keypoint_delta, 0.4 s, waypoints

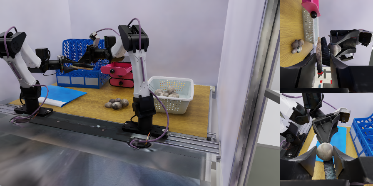R -330 252 1169, -99 1 17, 17 5 98, 39. L -371 288 1181, 95 2 31, 2 -100 2, 33. Camera 493, 0 36 93, 100 0 0

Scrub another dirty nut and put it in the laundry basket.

R543527483509516557499516479 L500501500501533494503468495
